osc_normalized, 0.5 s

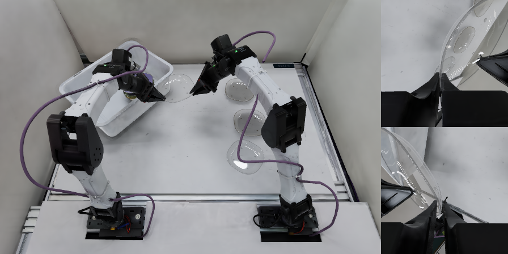R 427 22 199, 19 62 -76, -29 -70 -65, 5. L 407 145 193, 35 -58 -74, 43 -60 67, 4. Camera -124 22 856, 51 2 -86, 0 -100 -2

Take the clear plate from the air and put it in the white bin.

[-0.008, -0.027, 0.034, 0.000, 0.000, 0.000, 0.09, -0.006, 0.002, 0.001, 0.007, -0.005, -0.008, 1.00]
